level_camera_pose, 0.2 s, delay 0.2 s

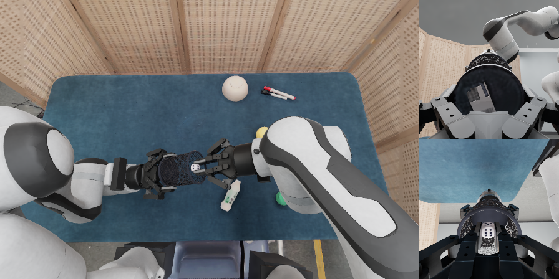R -26 580 134, -86 51 -2, 2 -1 -100, 17. L -106 616 131, 86 -51 2, 2 -1 -100, 81. Camera 880, -1 94 34, 100 1 0
R494645284414551498502499400017 L473654283586449502502499400081

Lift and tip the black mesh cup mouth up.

R493645283413550498502500400000 L474653282586450502502500400041
